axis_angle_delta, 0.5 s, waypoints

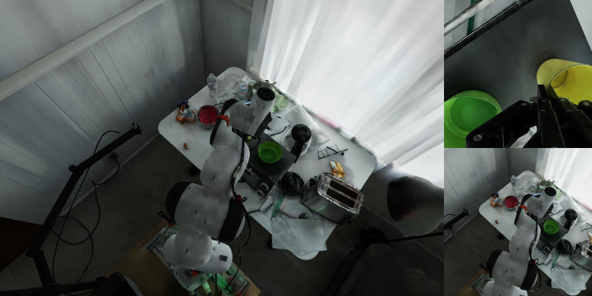R 553 217 293, 4 10 -99, 50 86 11, 5. Camera 40 -86 1268, 32 32 -89, 70 -72 0

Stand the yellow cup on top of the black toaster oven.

position: 0.9 0.0 -0.4; rotation: -0.30 -0.95 0.06 0.6; gripper: 0.3
